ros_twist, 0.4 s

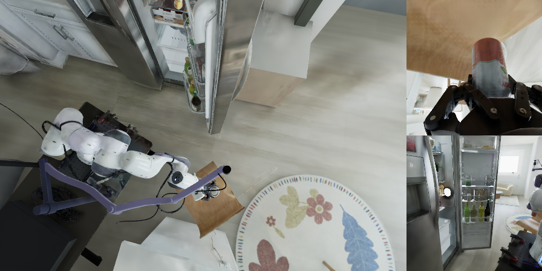R 838 129 775, 67 9 -74, -14 99 0, 67. Camera 727 164 2054, -11 19 -98, 86 51 0

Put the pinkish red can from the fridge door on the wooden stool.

twist: {linear: {x: -0.019, y: -0.140, z: -0.129}, angular: {x: 0.01, y: -0.02, z: -0.16}}
gripper: {position: 0.026}
